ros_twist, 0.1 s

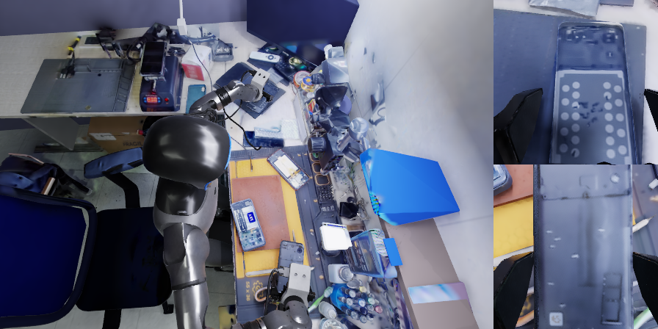R 255 -201 80, 8 50 -87, 98 -17 -1, 71. L 193 490 35, 40 59 -70, 83 -56 0, 81. Camera 135 -167 800, -1 40 -92, 100 2 0

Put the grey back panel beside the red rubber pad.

right_twist: {linear: {x: 0.000, y: 0.000, z: 0.000}, angular: {x: 0.00, y: 0.00, z: 0.00}}
right_gripper: {position: 0.030}
left_twist: {linear: {x: 0.001, y: -0.001, z: -0.029}, angular: {x: 0.00, y: 0.00, z: 0.00}}
left_gripper: {position: 0.082}
